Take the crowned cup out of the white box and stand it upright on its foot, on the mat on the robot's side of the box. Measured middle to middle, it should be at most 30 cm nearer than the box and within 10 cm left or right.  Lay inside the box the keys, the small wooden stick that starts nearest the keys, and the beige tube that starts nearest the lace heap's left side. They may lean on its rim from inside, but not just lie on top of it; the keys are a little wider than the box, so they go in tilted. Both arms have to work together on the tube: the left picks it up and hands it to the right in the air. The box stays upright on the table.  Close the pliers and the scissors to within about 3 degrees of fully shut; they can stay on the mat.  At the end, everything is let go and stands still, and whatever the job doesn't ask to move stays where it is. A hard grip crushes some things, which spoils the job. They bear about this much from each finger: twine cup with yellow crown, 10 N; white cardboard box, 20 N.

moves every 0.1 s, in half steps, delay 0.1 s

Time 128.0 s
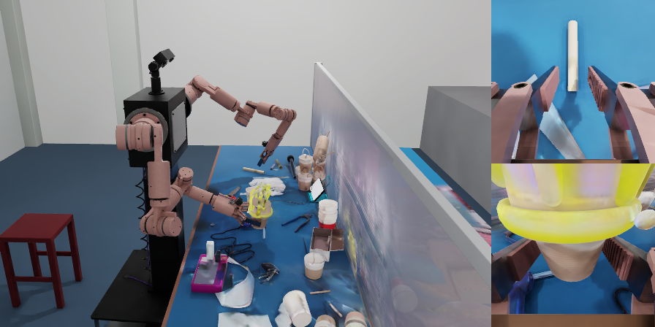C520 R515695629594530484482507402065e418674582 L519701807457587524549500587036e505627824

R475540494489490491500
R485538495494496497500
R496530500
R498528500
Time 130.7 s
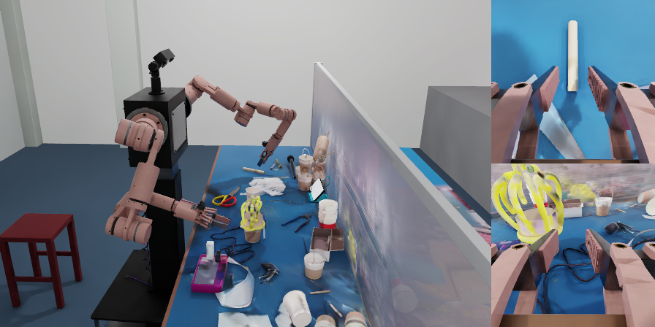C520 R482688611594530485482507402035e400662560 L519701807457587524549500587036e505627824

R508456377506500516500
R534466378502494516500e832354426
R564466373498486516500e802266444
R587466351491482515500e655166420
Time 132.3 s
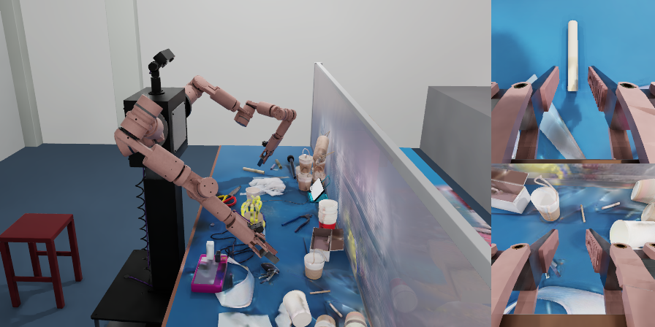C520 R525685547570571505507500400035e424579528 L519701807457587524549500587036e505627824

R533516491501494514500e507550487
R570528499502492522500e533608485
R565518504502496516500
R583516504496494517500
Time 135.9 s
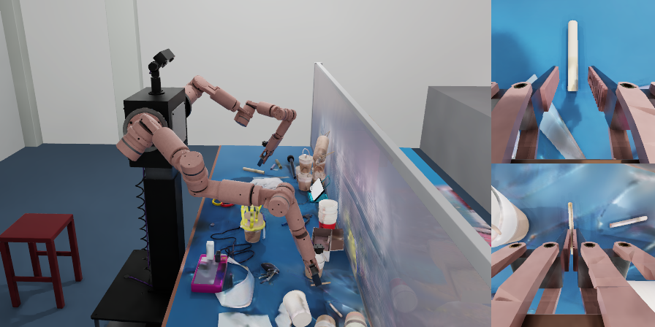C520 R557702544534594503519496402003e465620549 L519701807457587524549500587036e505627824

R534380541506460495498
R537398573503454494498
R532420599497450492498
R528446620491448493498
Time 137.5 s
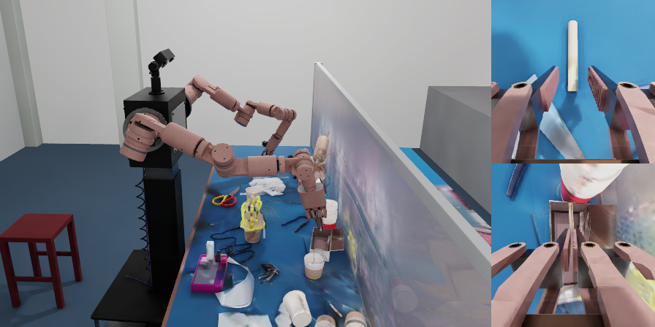C520 R570694618528591529595477479003e483620581 L519701807457587524549500587036e505627824

hold
hold
R500514498500502500498
R502528498
R500538498500502502498
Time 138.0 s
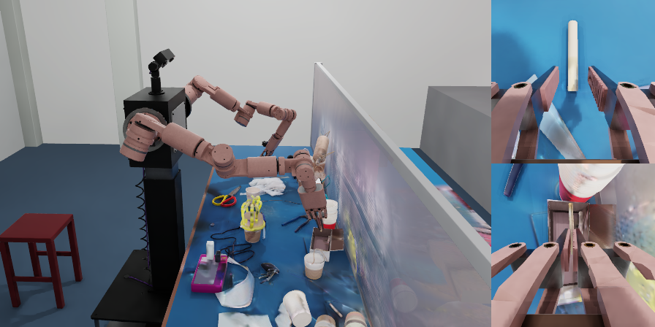C520 R570695617529591529595477478003e483621581 L519701807457587524549500587036e505627824

R498542498
R498540500
R498538502
R500534502
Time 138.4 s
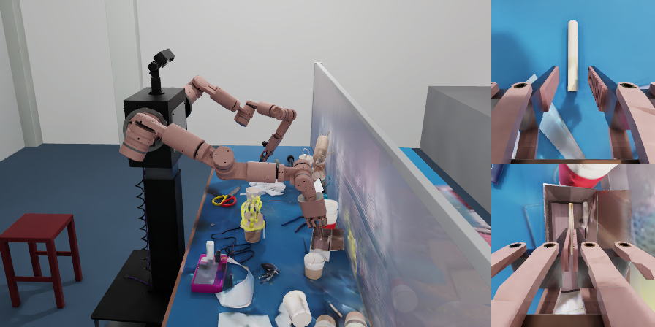C520 R571703616529591528595477477003e483623583 L519701807457587524549500587036e505627824

R498530500
R498514500500500500514
R500504500500500500511
R500500500500500500508
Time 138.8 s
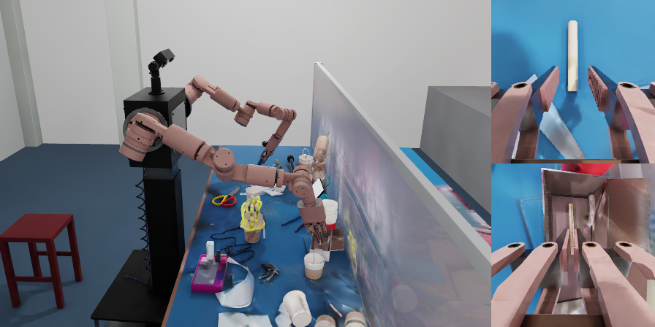C520 R570708616528592528595478477009e482624585 L519701807457587524549500587036e505627824

hold
hold
hold
hold
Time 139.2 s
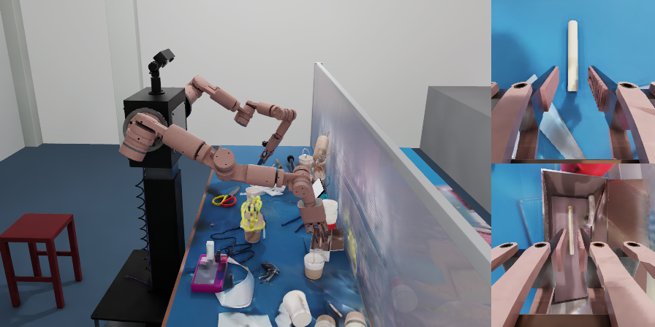C520 R570708616529591528595477477013e482624584 L519701807457587524549500587036e505627824

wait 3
R498484498 L502516498
R495468494 L502532498502500502500
R493440487 L500538498
R488416485 L500538498
R492432485 L500534498
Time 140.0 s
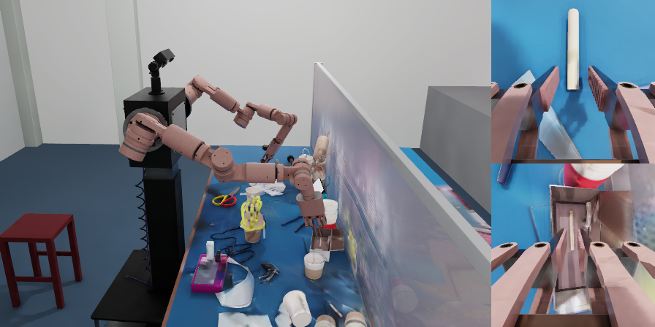C520 R568697615528592529595478477013e482623580 L519708806456586525548499588036e504629822

R497454490 L500530500
R498478496 L498516500500500500475
R500494498 L498504500500500500475e502494504
L500500500500500500483e502492504
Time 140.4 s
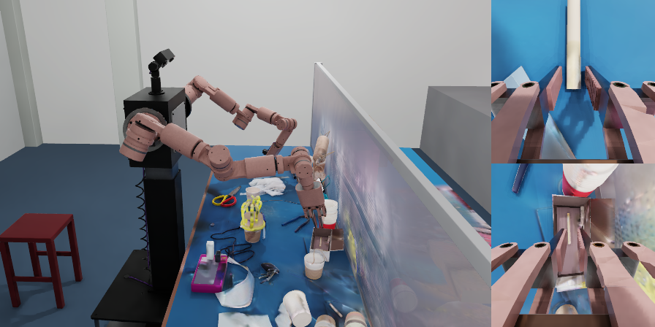C520 R568691614528592528595478477013e481621576 L519712806456586525549500587022e504630820

hold
hold
hold
L500500500500500500507
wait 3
R495496511502512504533 L500484500
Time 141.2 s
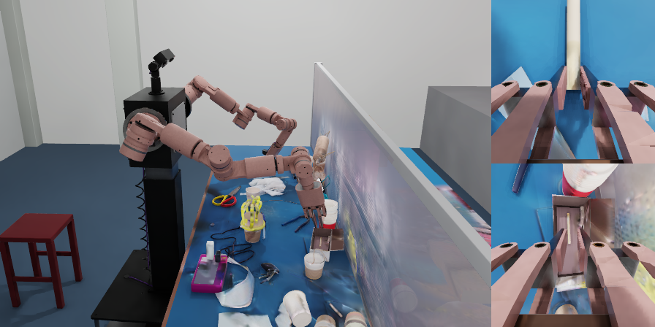C520 R568691614528592528595478477013e481621576 L519712806456586525549500587016e504629821

R488492519505524508533 L500468500
R476484541510544517522 L503446488501492494500
R466478558513566525505 L506428475501484490500
R459474572515576527500 L516434442500464480500
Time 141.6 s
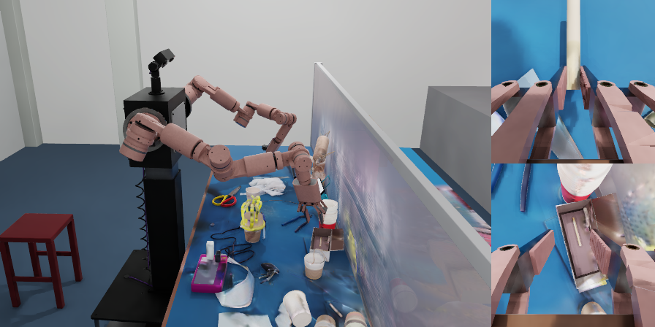C520 R564689619527593526586489450045e481621577 L519703804457587524544497590016e505627823

R458472579519580526500 L524444415501444470500
R458472587521580524500 L522450395499436470500
R459472591520580522500 L518454384497432474500
R460472599522580520500 L512458378492432483500
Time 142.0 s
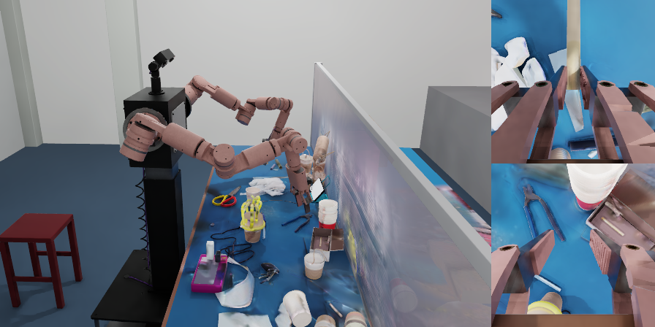C520 R554683636523594524539513409045e483622584 L523692786469595509500491600016e506624823

R460472603524582518500e500532560 L506462377487432489500
R461474608526582516500e495538569 L502466375483430496500
R461476612527582513500 L498468376482428498500
R454478607527582509500 L494476384484424500500
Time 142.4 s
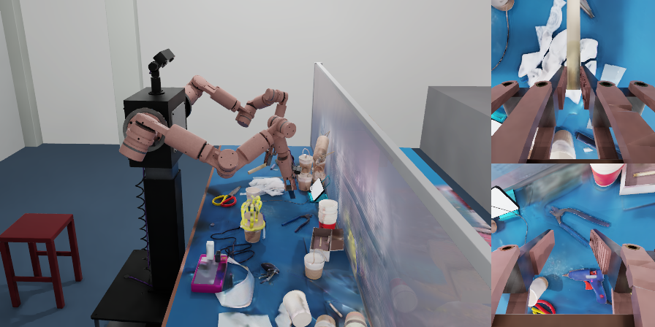C520 R547677658527593525474532409045e483627596 L524684759478596485448502585016e505627817

R450480604527582507500 L493484392484422502500
R438488587524574502500 L490494402482420504500
R429492571522568496500 L485502411482420506500e465572471
R442498546516546494500 L484506417485420508500e458574460
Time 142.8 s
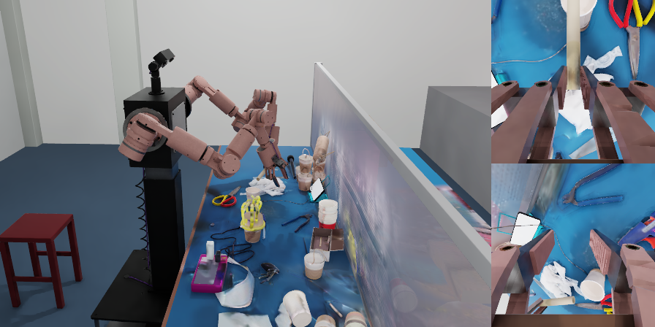C520 R535673677539589522427545449045e479634610 L524681736494593464408509538016e501637813

R459500528510526495500e472534537 L482506417483420510500
R481502510504512498500e482520520 L489508409483426508500
R493502507 L496508398485428508500
L508506397491452507500
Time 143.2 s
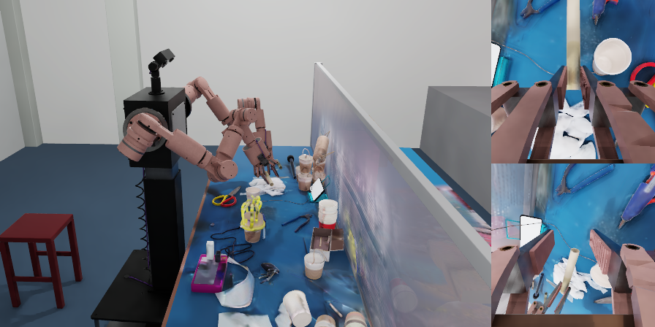C520 R528673683545587520420549465045e474640618 L523682717515588455403504476016e493649801

L520502396494476503500
L523498425498488500500
L516498454
L510500481
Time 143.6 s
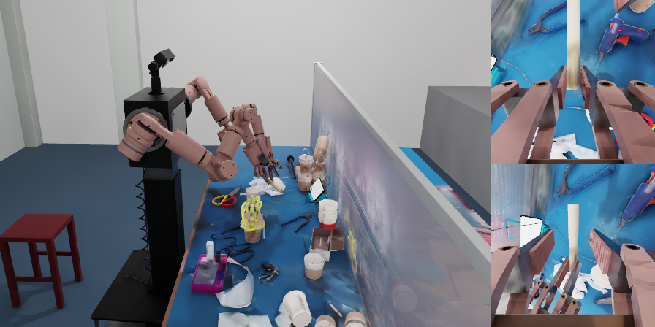C520 R528673683545587520420550465045e474640618 L526683699521587455409501459016e490649786

L501498494
hold
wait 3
R507514505502500500500
R511528511504498502500
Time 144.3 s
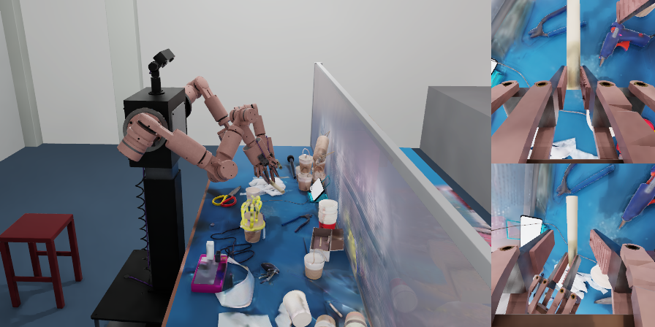C520 R528674683545587521421550465045e474640618 L527683698521587455409501459016e490648785

R515538513
R519542512
R515538511
R513532507
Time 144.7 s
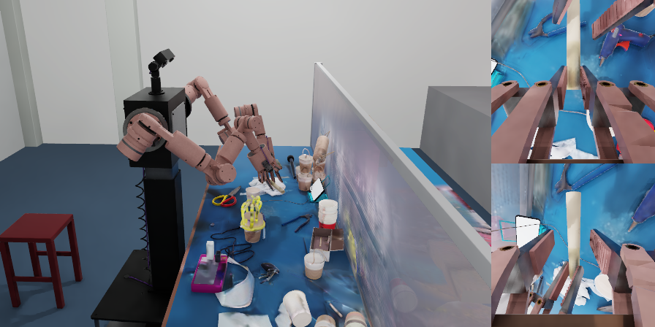C520 R532681685545587522421550466045e472643617 L527683698521587455409501459016e490648785

R506516503500500500468
R500504500500500500468
R500500500500500500478
hold
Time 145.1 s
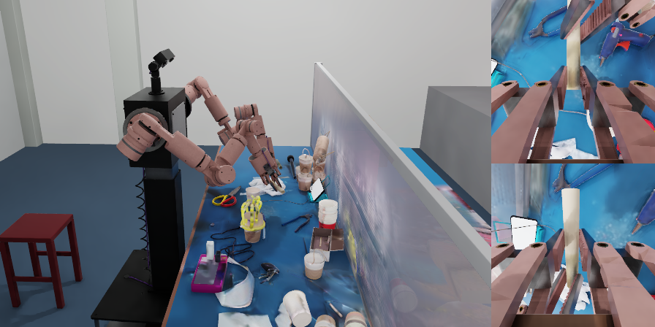C520 R534684686545587522420550466017e472644617 L527683698521587455409501459016e490648785

hold
hold
R500500500500500500507
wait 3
L500500500500500500526
L500500500500500500526
L500500500500500500519
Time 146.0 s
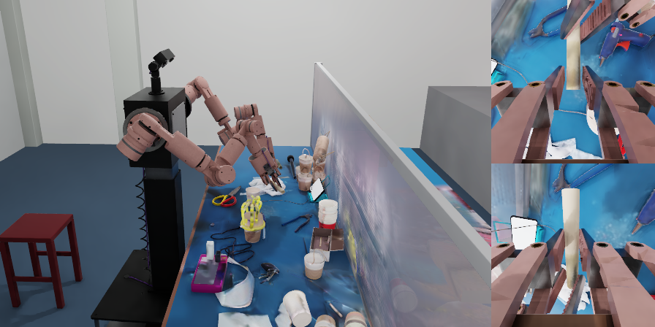C520 R534684686545587522420550466017e472644617 L527683698521587455409501459030e490648785

hold
hold
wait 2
R507500485 L497490506
R515500468 L493480515
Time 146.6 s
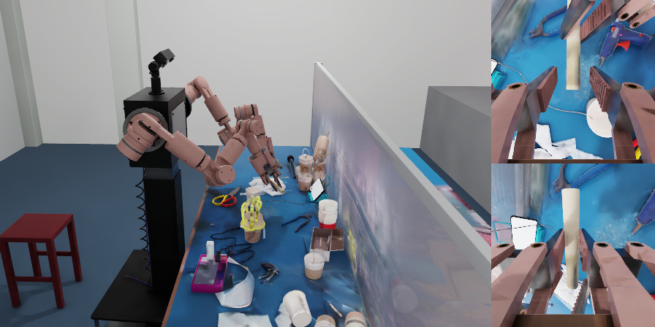C520 R534684685545587522421550465017e472644615 L527682698521587455409501459040e491647785

R531506433494504503500 L485456532
R543510403488508505500 L479440550
R549516385479516508500 L469442571
R552518378473520509500 L461450588
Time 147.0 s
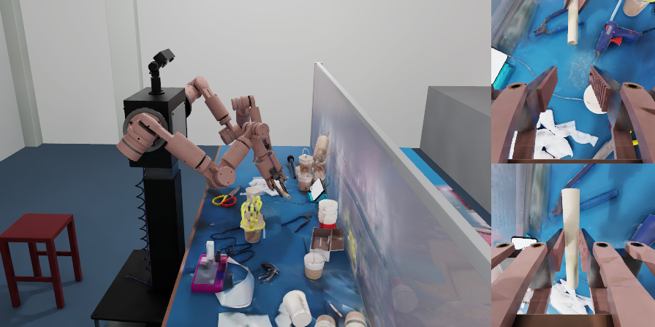C520 R540686670543589514418545466017e474643610 L523673706521587455409501459040e492647787

R550516376479522510500 L460468586
R548514375487524511500e514482480 L462480580
R546512373493528511500e512486475 L474490557
R542512377497528512500 L485494534
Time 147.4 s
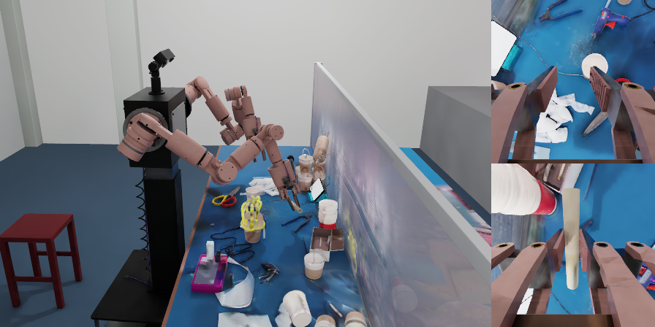C520 R550690644536593496409534475017e478637606 L515666723521587455409501459040e492649793

R544512375499528512500 L494498517
R544510375501530510500 L498500504
R555510390511536505500
R567512407518540498500
